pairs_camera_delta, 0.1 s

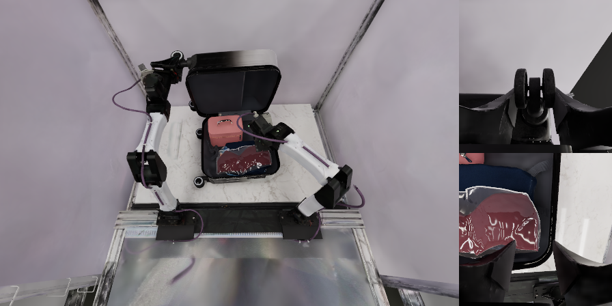R 179 -35 864, 14 -11 98, 97 -19 -16, 56. L -221 -394 778, 15 -96 25, -1 -25 -97, 47. Camera 963, -3 -50 -87

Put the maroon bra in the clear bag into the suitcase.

R: position x=+45 y=+1 z=-24 rotation rx=-1.2 ry=-5.3 rz=-2.2 grip=+7 | L: position x=+0 y=+0 z=-2 rotation rx=+0.5 ry=-0.2 rz=-0.2 grip=-10
